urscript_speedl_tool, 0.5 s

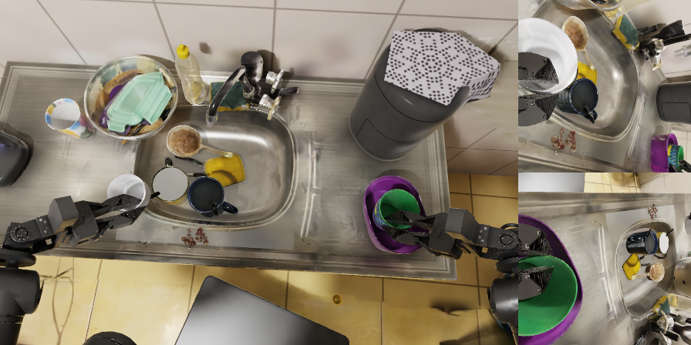R 298 879 147, -66 69 30, 36 -6 93, 11. L -279 872 188, 70 58 41, 45 7 -89, 9. Camera 969, 0 96 30, 100 0 0

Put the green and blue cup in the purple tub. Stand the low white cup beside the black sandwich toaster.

speedl(in_tool([0.031, 0.002, -0.031, -0.01, 0.00, 0.00]), a=5) # right
rq_move(185) # right
speedl(in_tool([-0.164, -0.135, -0.199, 0.53, -0.05, -0.39]), a=5) # left
rq_move(255) # left
